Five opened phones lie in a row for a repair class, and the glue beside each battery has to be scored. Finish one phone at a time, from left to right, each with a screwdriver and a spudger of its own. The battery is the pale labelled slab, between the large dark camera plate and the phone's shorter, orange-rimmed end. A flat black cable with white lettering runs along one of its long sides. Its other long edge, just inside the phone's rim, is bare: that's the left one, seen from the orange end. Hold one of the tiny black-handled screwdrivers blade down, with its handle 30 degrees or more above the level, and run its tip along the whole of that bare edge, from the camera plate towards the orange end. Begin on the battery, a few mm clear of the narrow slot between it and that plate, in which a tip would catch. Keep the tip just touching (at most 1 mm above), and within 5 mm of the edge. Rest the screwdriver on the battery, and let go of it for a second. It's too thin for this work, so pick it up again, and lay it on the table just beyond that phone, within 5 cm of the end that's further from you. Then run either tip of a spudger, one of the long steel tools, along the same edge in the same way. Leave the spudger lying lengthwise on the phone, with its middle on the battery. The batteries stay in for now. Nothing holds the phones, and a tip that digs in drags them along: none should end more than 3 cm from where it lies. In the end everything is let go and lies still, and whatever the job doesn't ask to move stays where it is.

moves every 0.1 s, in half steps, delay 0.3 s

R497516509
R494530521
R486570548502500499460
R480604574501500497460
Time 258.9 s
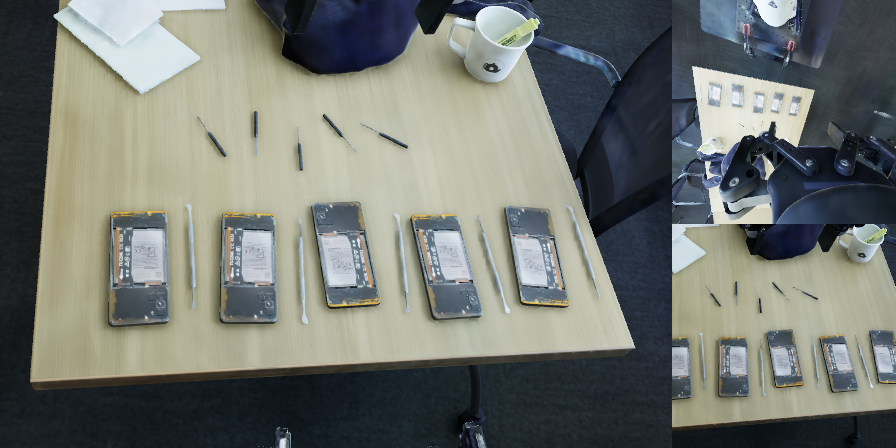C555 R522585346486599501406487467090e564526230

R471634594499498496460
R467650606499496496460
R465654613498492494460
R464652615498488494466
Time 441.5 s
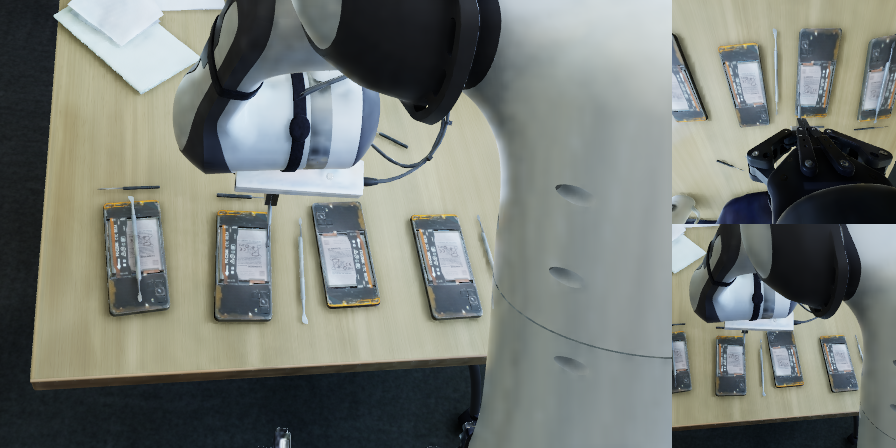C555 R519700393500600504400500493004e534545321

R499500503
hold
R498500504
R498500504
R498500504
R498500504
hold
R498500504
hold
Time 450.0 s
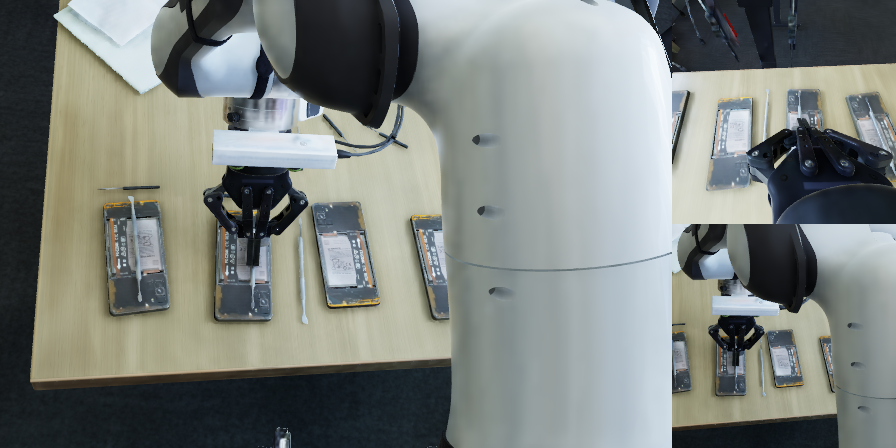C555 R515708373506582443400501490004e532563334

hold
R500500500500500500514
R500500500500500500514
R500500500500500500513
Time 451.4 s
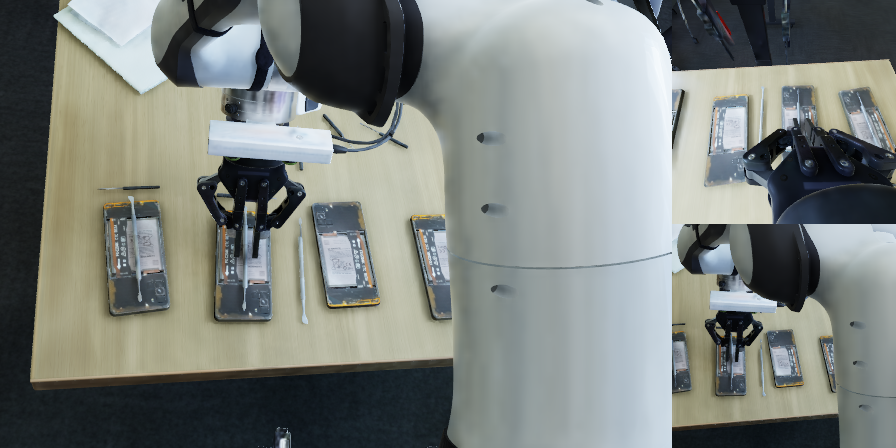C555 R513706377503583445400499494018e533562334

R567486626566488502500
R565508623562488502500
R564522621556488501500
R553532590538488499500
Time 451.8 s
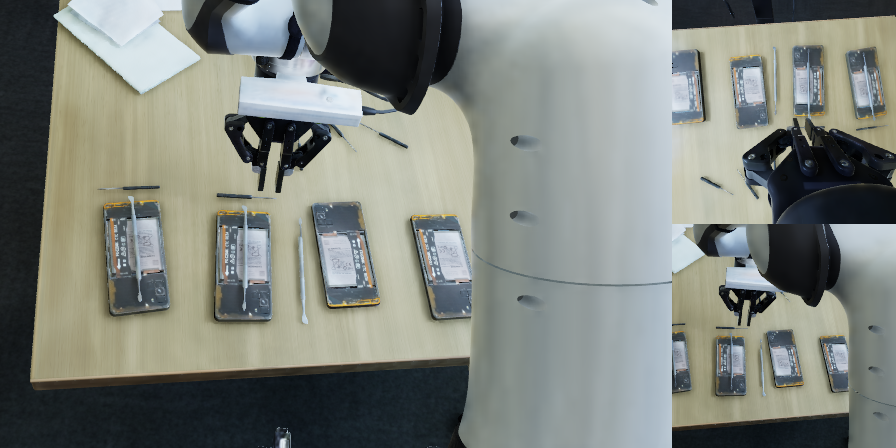C555 R519700400500596471400498495018e536557331

R539542563521490498500
R523534538509490496500
R509522528507490496500
R503512519505490497500
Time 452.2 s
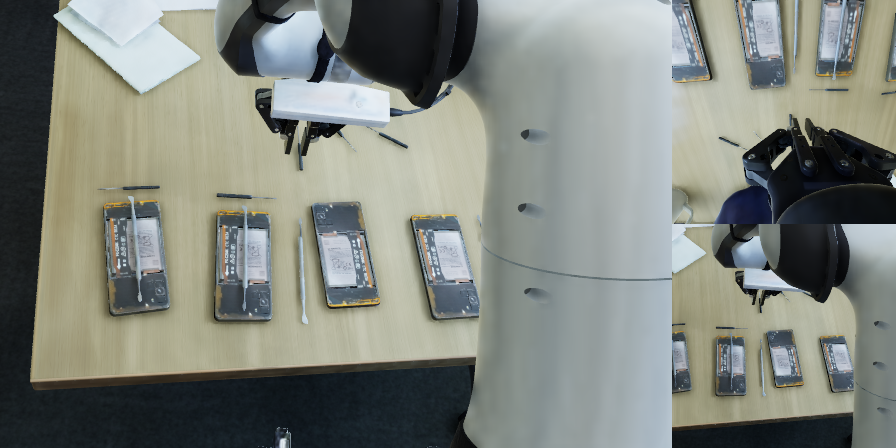C555 R527702416498600496400498493018e539558333

R503504515505490497500
R503502512505490497500
R504502509505492497500
R504504509505492497500
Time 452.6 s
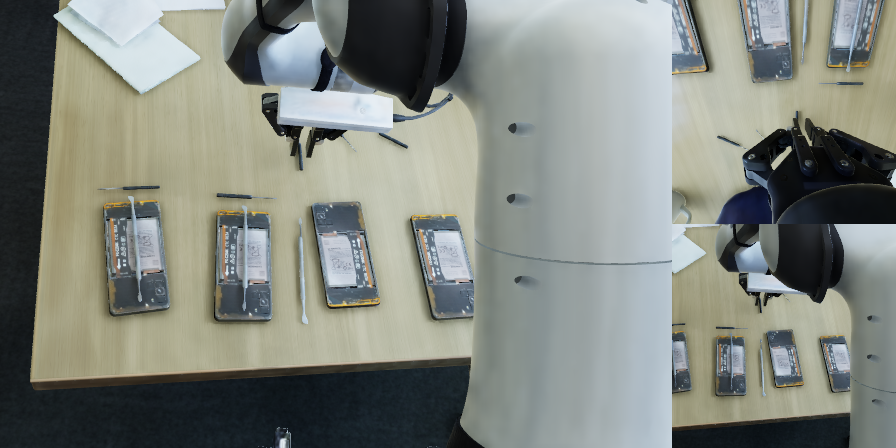C555 R529706419498600497400498493018e539561335

R504504507505492497500
R504504509505492497500
R504504509505492497500
R504504509505492497500
R504502509505492497500
R503502505503492498500
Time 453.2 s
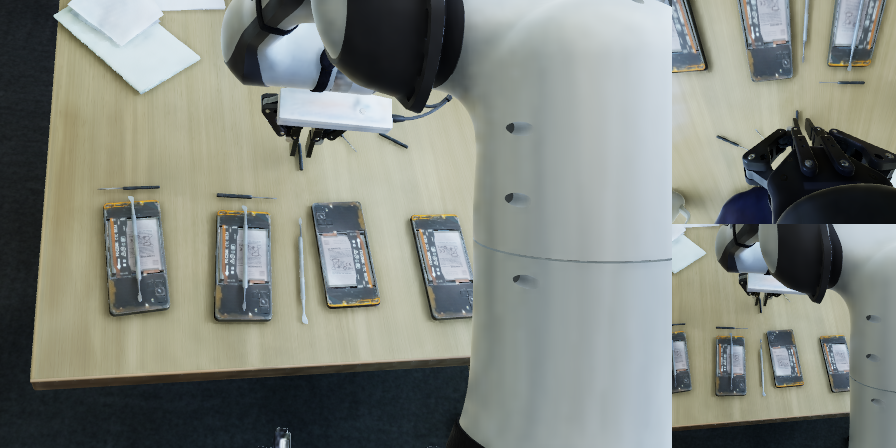C555 R529707419498600497400498493018e539562335

R504500502503494498500
hold
hold
R503500498
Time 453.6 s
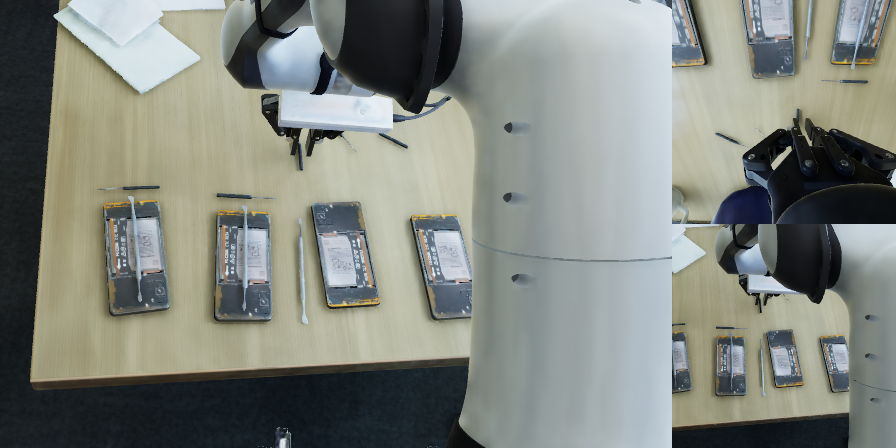C555 R529707420499600499401499490018e539562335

R503500498
R502500496
R502500496
R502500496
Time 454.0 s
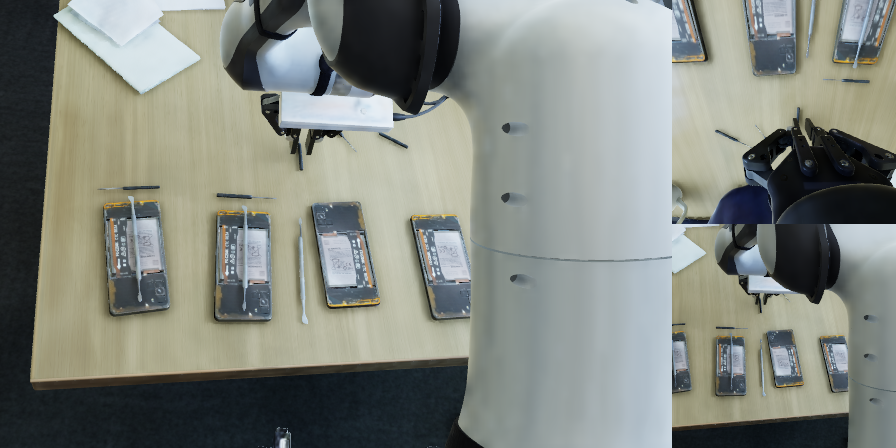C555 R529707421499600500401499489018e539562335

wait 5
R499502498
R499508498
R499510498500502500500
R497516499
R497520499500504500500
R497520502
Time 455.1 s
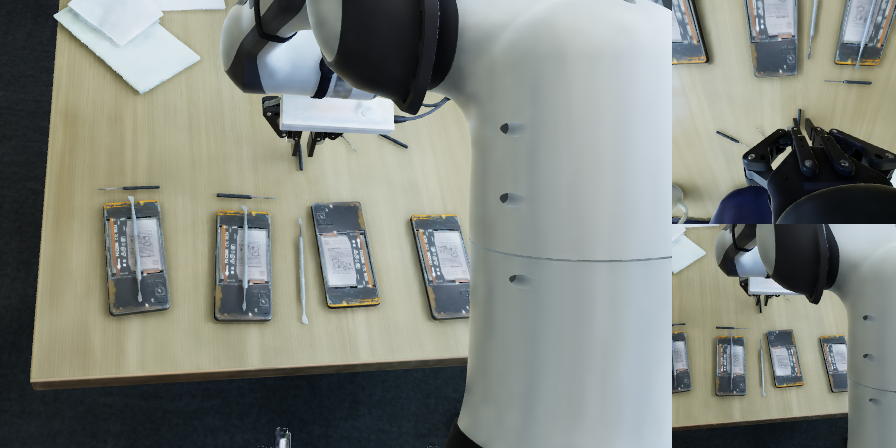C555 R529708420500600500401500489018e539563335

R497518502
R496514505
R497510507
R497508507
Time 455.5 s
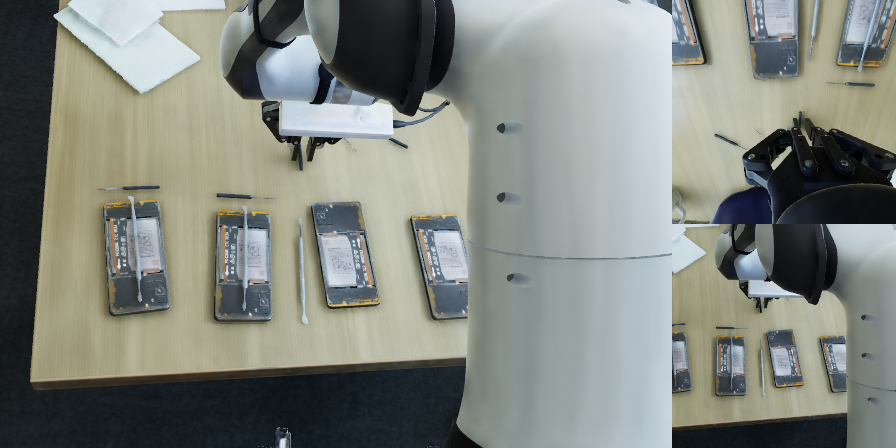C555 R530709419500600500401500489018e538563336

R496508508
R496508508
R496510508
R496510508
R496510508
R496508508
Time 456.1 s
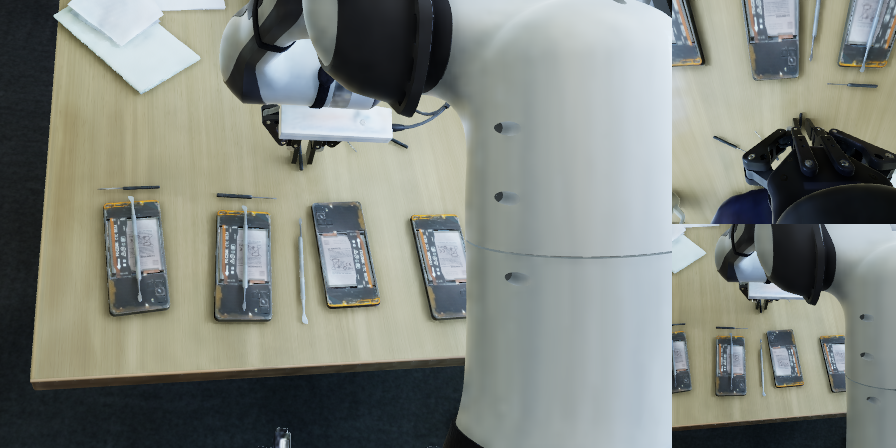C555 R530710419500600500401500489018e538564336

R494506506
R496506505
R496506505
R496508505
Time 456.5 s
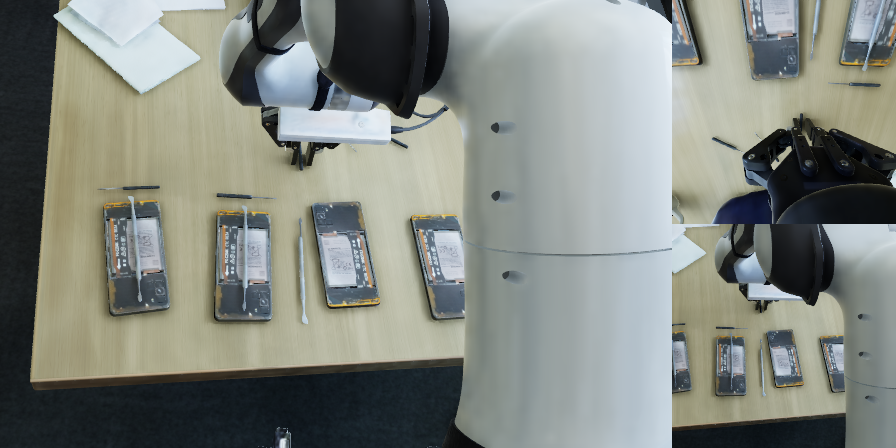C555 R530711419500600500401500489018e538565336

R496508505
R496510505
R496510505
R496512505
R496512505
R496514505
R496514505
R496516505
R500500500500500500500
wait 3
R500500500500500500482
R500500500500500500482
R500500500500500500485
R500500500500500500495
hold
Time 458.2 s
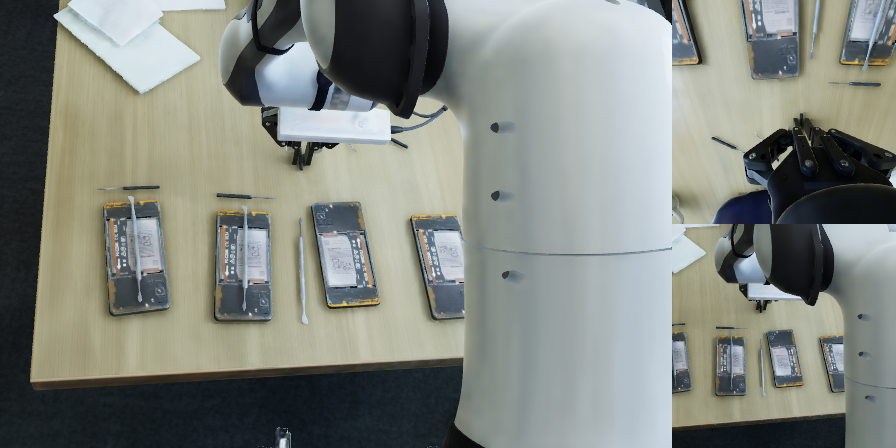C555 R530712420500600500401500489010e538565336

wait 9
R501482494
R502464492
R507438474483500499496
R509414456464498497496
R512406439446496495496
R513404441438496493496
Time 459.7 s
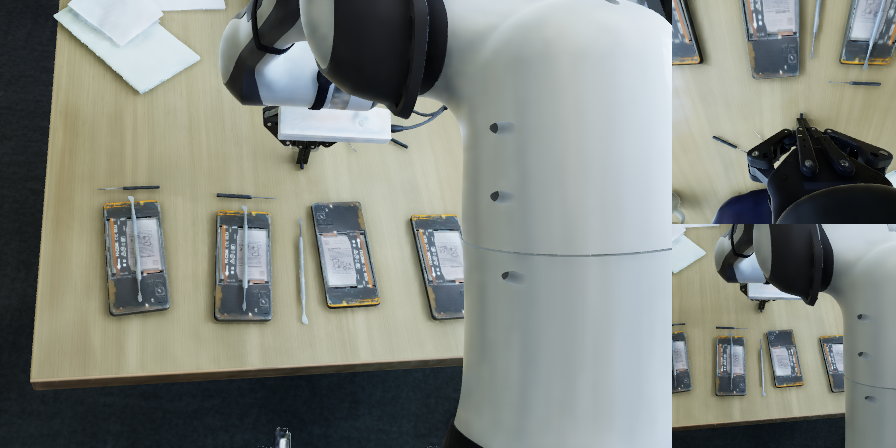C555 R530711420500600500401500489004e538564336

R518418440433494494496
R521434441432494492496
R525452440431492491496
R527468443431492491496
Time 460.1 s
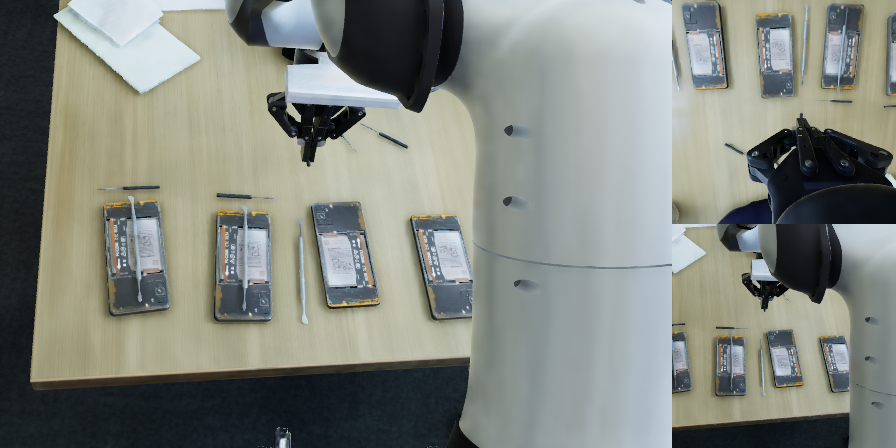C555 R531699411502597475401499489004e539561335

R532494421444492492496
R537512401456492496496
R535522405472494497496
R530516415483496499496
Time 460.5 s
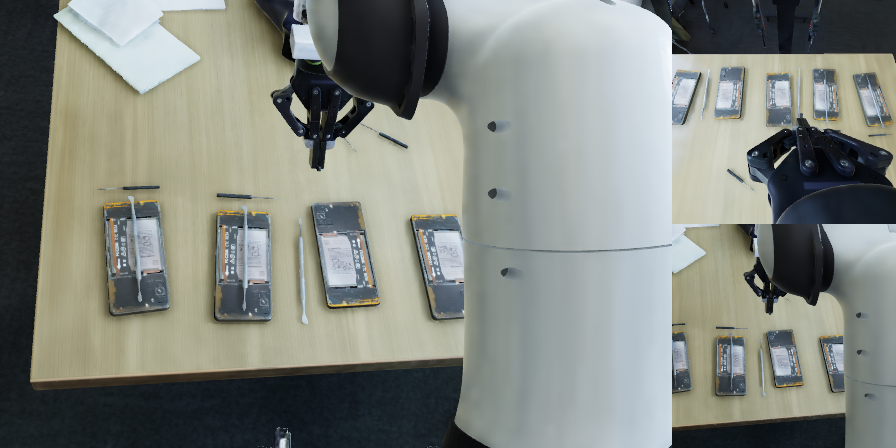C555 R532690400507583444401499487004e539567337

R524504431491496501496
R521498441
R517488453501496502496
R514482460504496502496
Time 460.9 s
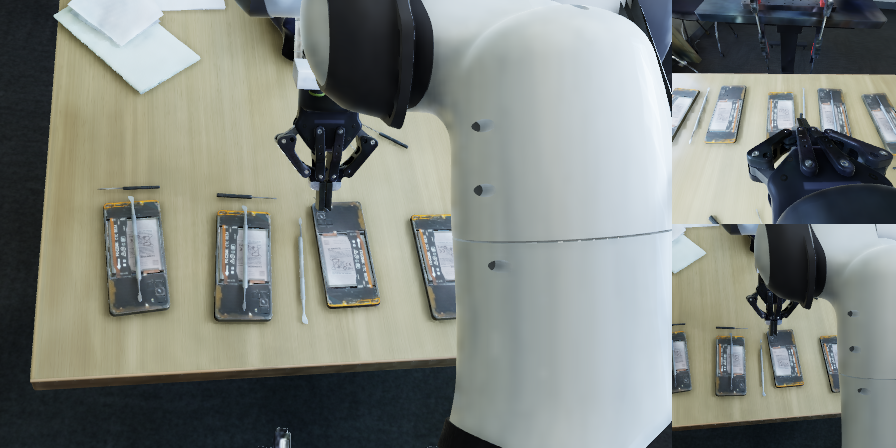C555 R536696387510574433401500485004e539571339

R511480469506496501496
R508480476
R507480481
R504482485
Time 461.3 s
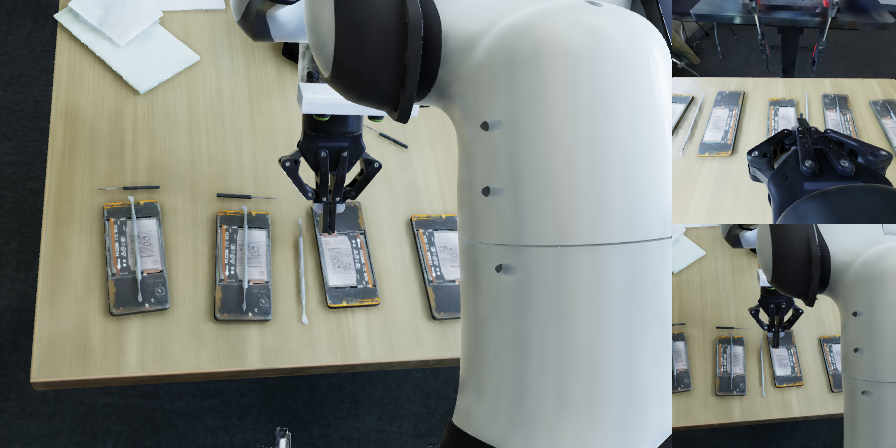C555 R537698382509574433401499486004e539568338

R507484488
R507486488503496501496
R503488491
R502490492
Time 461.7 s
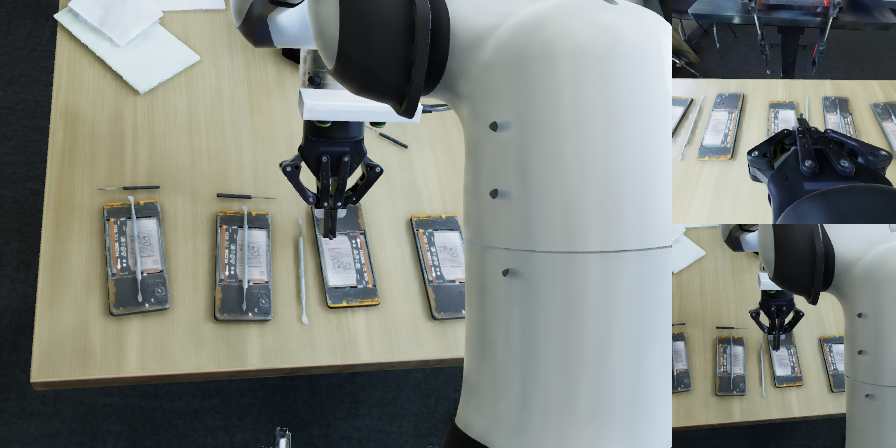C555 R538698380510574434401500485004e539565337

R500494493502500503496
R498498494
R498500494
R498500494501500502496
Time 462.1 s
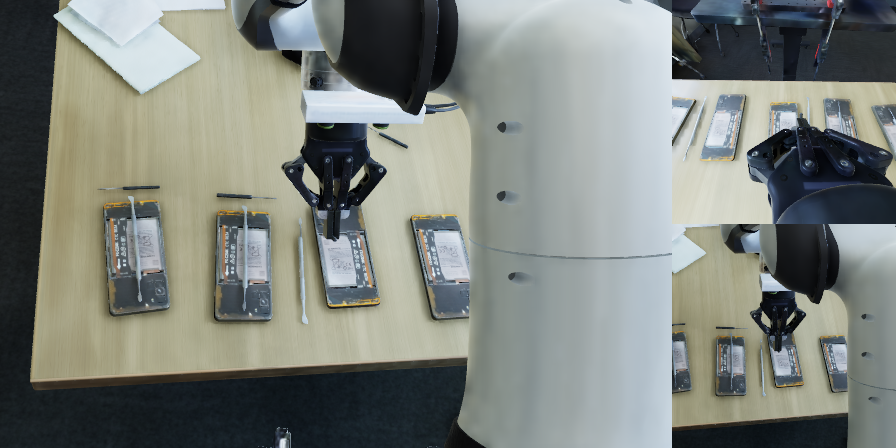C555 R539697379510575435401500484004e540563336

R498500497
R498498497504500502496
R498498497
R497498495
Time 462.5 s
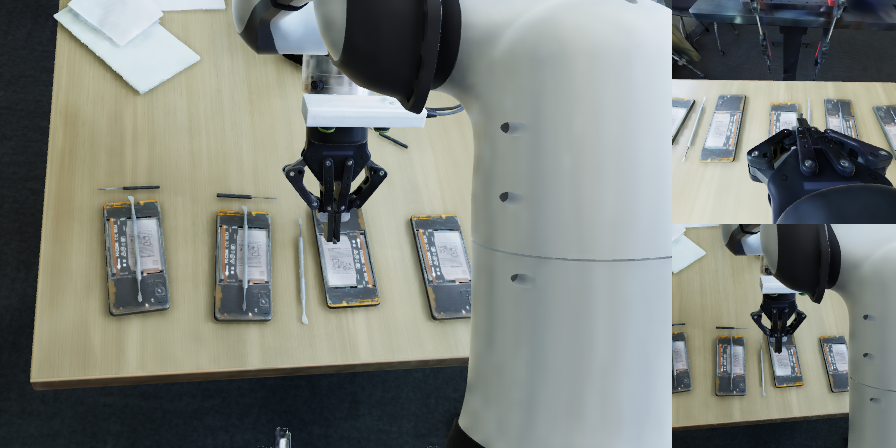C555 R539697378510576436401500484004e540562335

R498496494
R498498497
R501500497503500501496
R501502497
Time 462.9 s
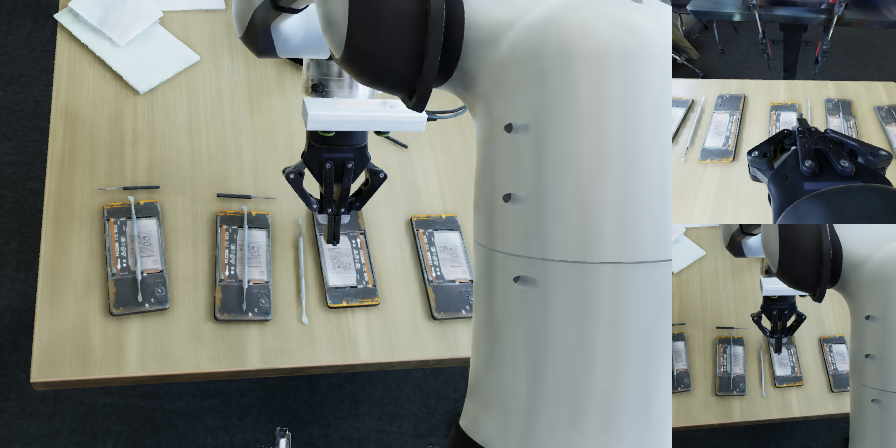C555 R539698378510577437401500484004e540561335

R499502496
R499502496
hold
R499500498
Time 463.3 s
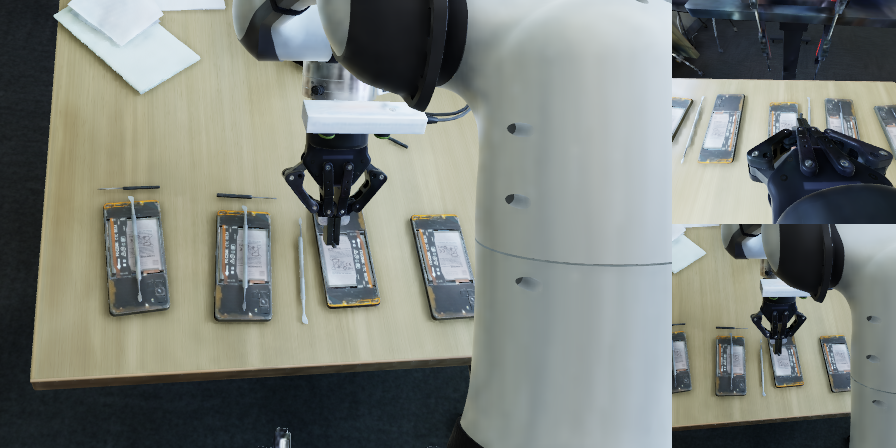C555 R539698377510577437401500484004e540561335

R499500498
R501500497503500501496
hold
R501500494
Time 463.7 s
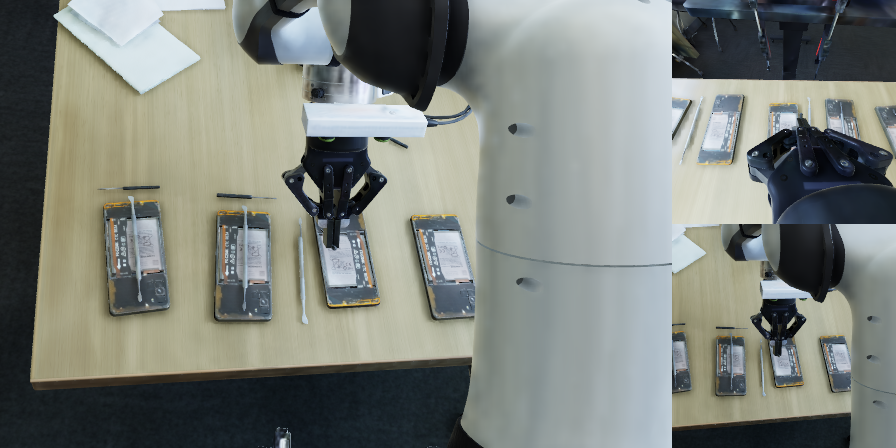C555 R539698377510577437401500484004e540560335

R501500494
R501502497
R501502497
R501502497
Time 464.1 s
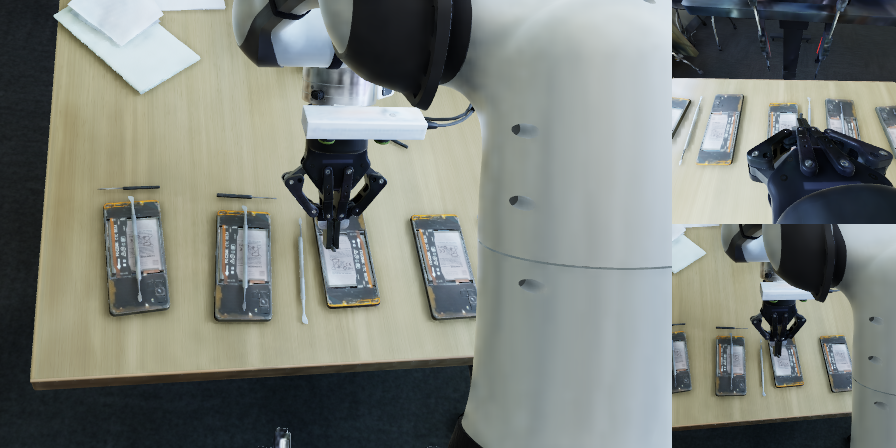C555 R539699376510578438401500484004e540560334

hold
R501502497
R501502497
R502502496
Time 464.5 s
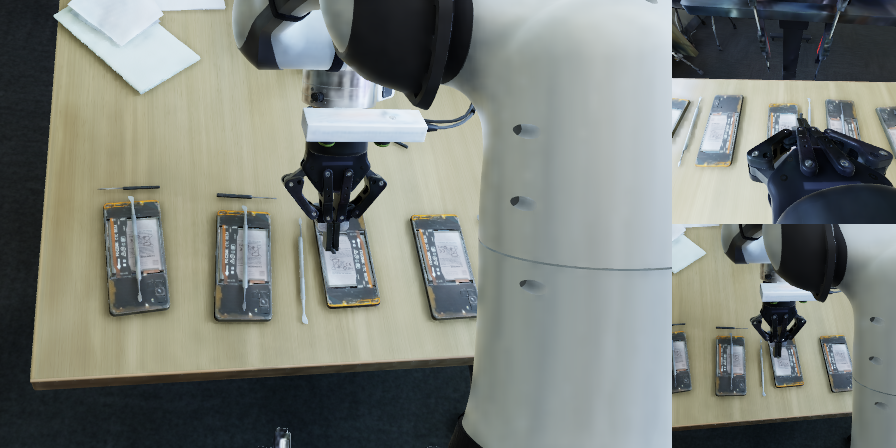C555 R539699376510578438401500484004e540560334

R502502496
hold
R501502497
hold
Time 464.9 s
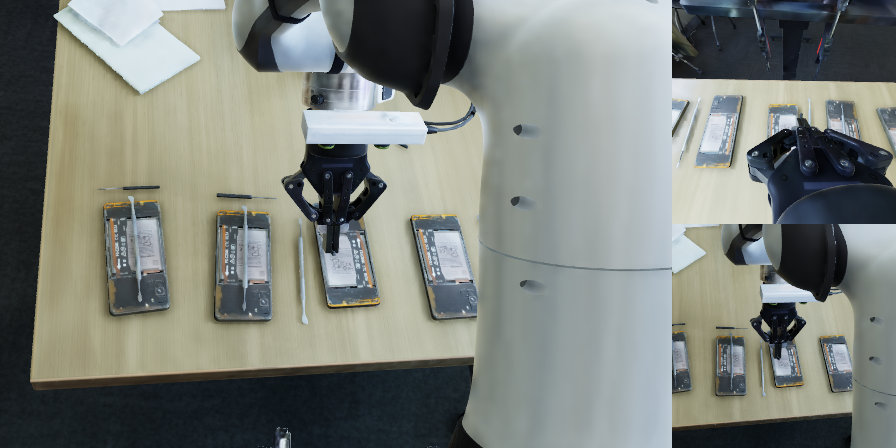C555 R539699375510578438401500484004e540559334

hold
hold
hold
hold
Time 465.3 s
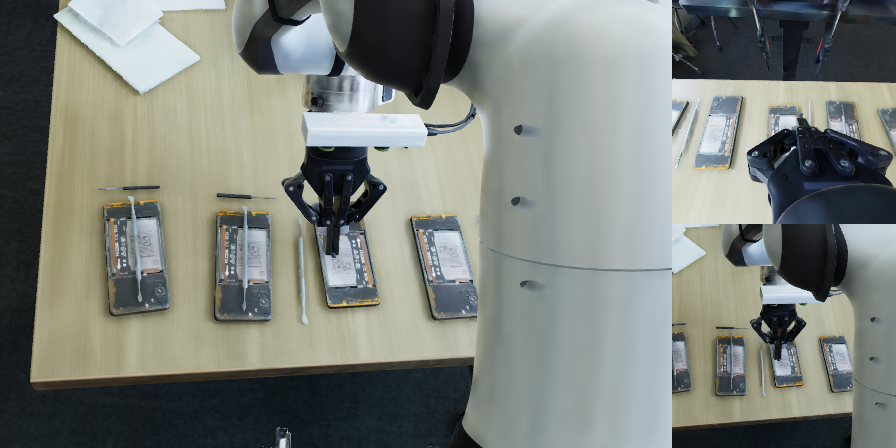C555 R539700375510578438401500484004e540559334

R502500499
R502502499503500501496
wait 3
R502500499
R502502499
hold
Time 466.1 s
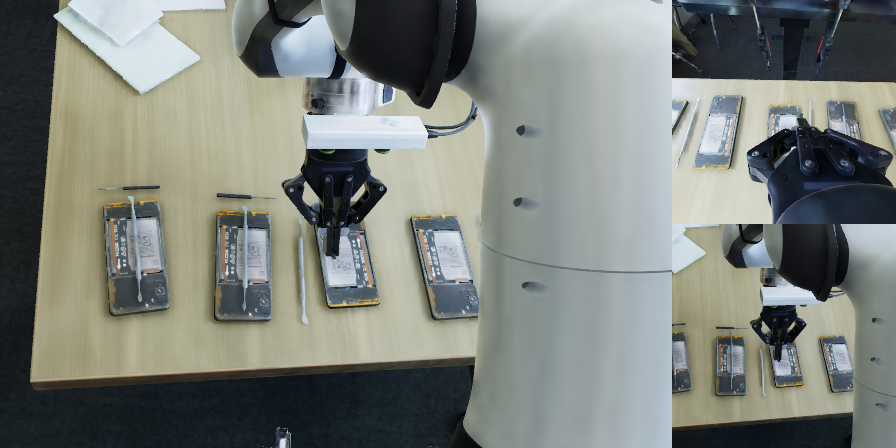C555 R539700375510579439401500484004e540559334

hold
R500502500
R500502500
R500504500
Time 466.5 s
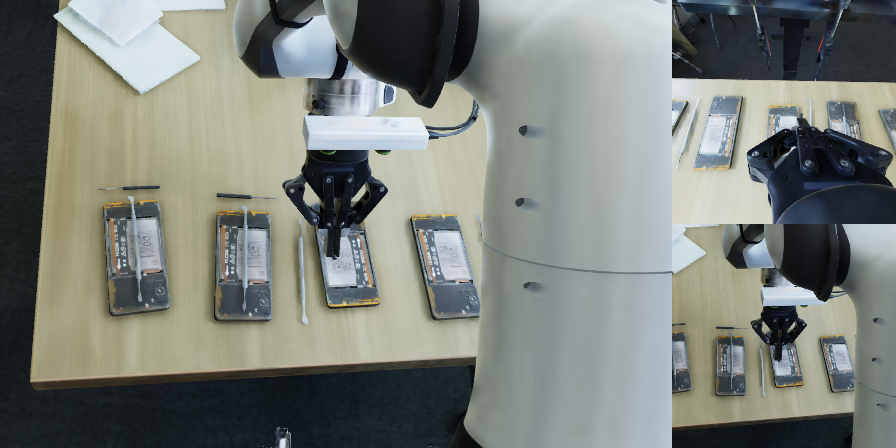C555 R539700374510579439401500484004e540558333

R499504498503500501496
R501504497
hold
hold
R500500500
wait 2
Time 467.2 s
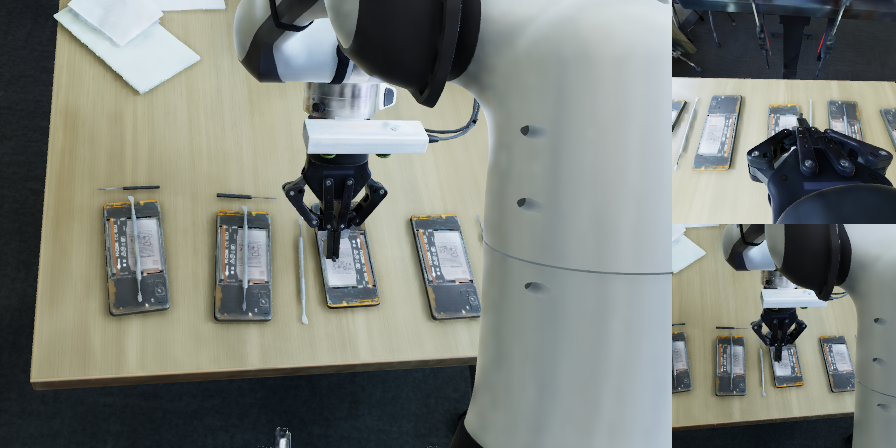C555 R539701374509580440401500484004e540558333

hold
R500500500
R501500497
hold
R499498496
R499498496
R499498496
R499500496
R499500496
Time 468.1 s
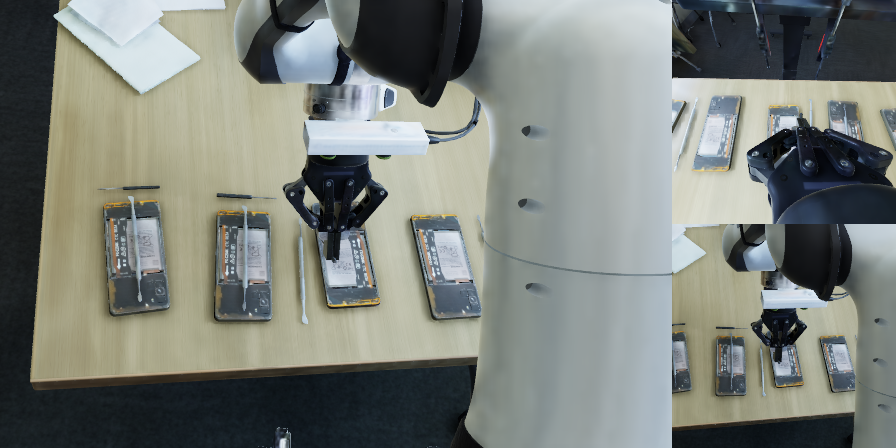C555 R539701374509580440401500484004e540558333

R499500496
R499500496
R499500496
R499500496
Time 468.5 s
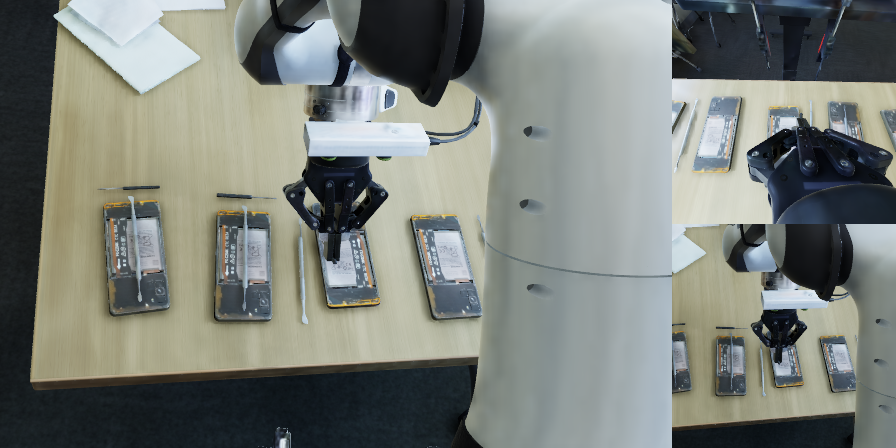C555 R539700373509580440401500484004e540558333

R499500496
R499500496
R499500496
R499500496
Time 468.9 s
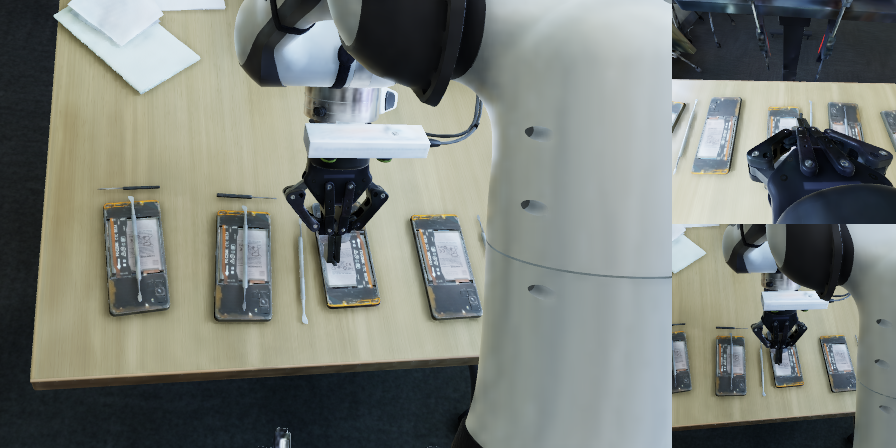C555 R539701373509580440401500484004e540557333

R499500496
R499500496
R499500496
R499500496
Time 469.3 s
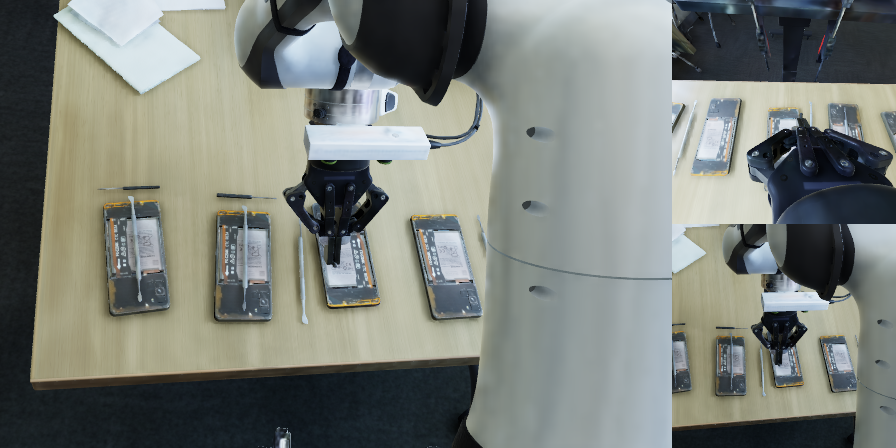C555 R539701372509580440401500484004e540557333

R499500496
R499500496
hold
R499500496
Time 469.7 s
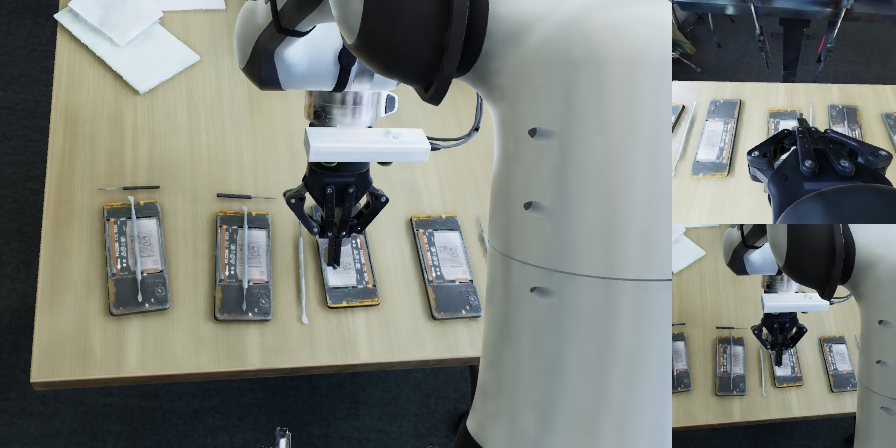C555 R539701372509580440401499484004e540557332

hold
R499500496
hold
R499500496
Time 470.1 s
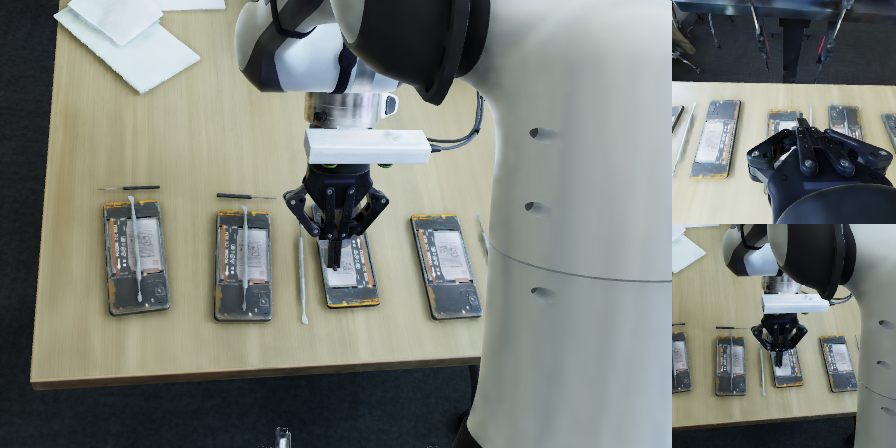C555 R539701371509580440401499484004e540556332

hold
hold
hold
hold
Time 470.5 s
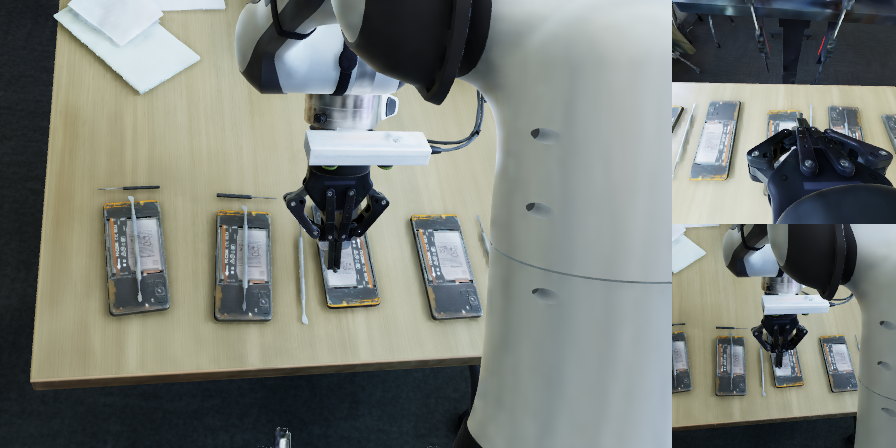C555 R540701370509580440401499484004e540556332

hold
R500500500
R501500497
hold
R501500497
R501500497
R501500497
R502500496
R502500496
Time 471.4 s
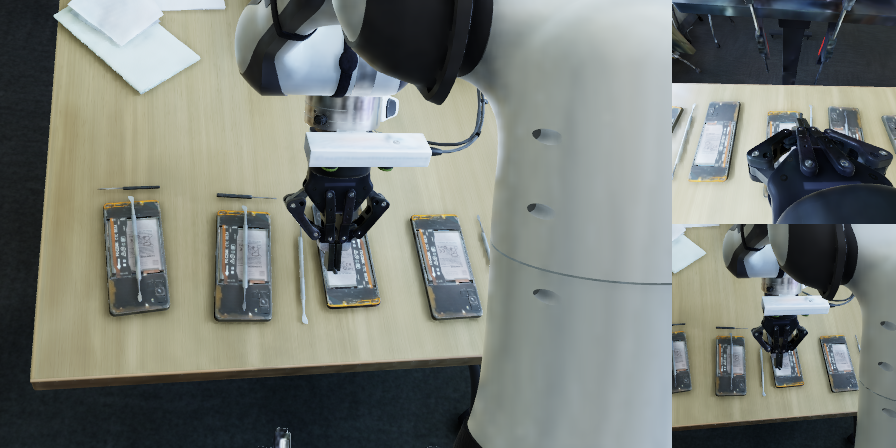C555 R540701370509580440401499484004e541556332

R502500496
R502500496
R502500496
R502500496
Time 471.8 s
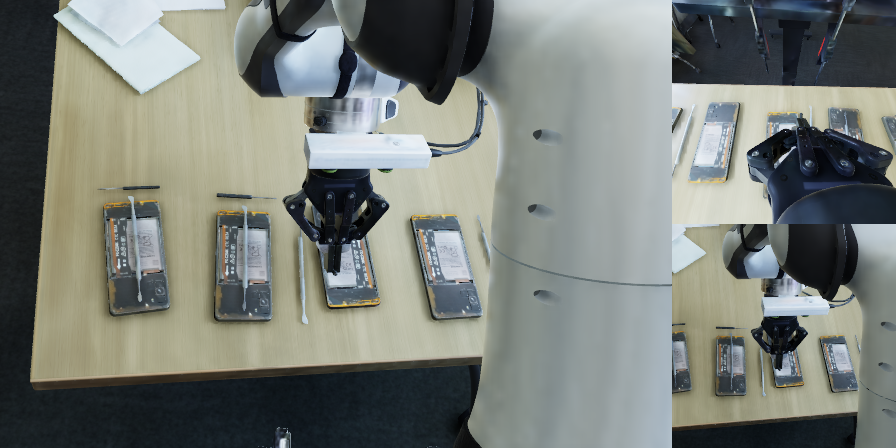C555 R540701369509580440401499484004e540555332

R502498496
R502500496
R502500496
R502500496
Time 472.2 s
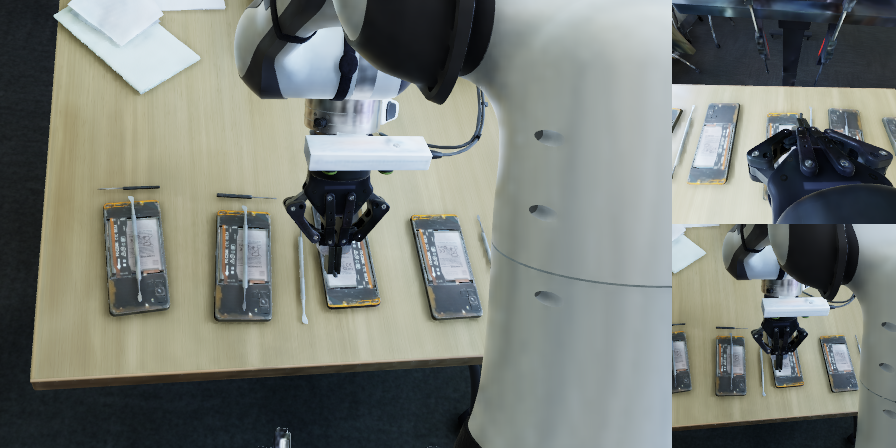C555 R540701369509580440401499484004e540555331

R502500496
R502500496
hold
R502500496
